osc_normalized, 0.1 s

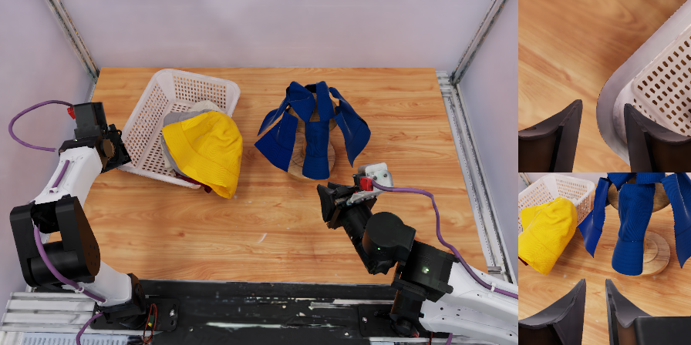R 208 -114 261, 92 38 -9, 36 -91 -17, 19. L 357 406 99, 52 30 -80, 49 -87 0, 41. Camera -161 -6 962, 50 3 -87, 3 -100 -2

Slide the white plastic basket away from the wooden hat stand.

[0.000, 0.000, 0.000, 0.000, 0.000, 0.000, 0.54, 0.000, 0.000, 0.000, 0.000, 0.000, 0.000, 0.10]
